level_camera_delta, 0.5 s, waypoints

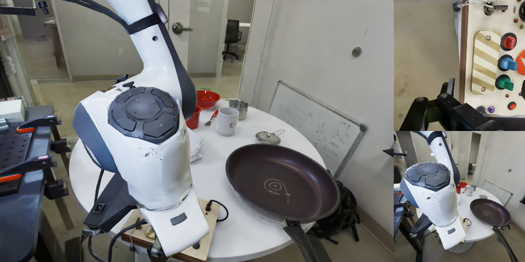R -18 424 289, 8 96 27, 27 -28 92, 81. Camera 474, 3 51 86, 100 -7 0

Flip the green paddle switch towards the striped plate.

R509510500500501501499
